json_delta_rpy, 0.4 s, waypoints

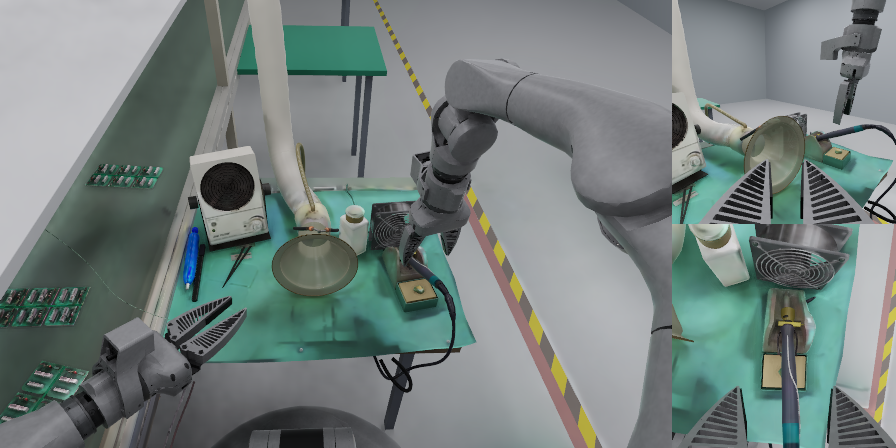R 625 -248 160, 16 -4 -99, 24 -97 8, 83. L 468 115 192, 74 -65 -14, -66 -75 0, 29. Camera 14 -24 816, 73 -5 -68, -4 -100 3

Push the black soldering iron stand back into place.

{"right": {"position": {"x": 2.3, "y": -7.3, "z": -59.6}, "rotation": {"roll": 0.5, "pitch": 1.0, "yaw": -0.6}, "grip": 0.87}, "left": {"position": {"x": -0.3, "y": 0.5, "z": -0.2}, "rotation": {"roll": 0.1, "pitch": 0.0, "yaw": 0.0}, "grip": 0.25}}
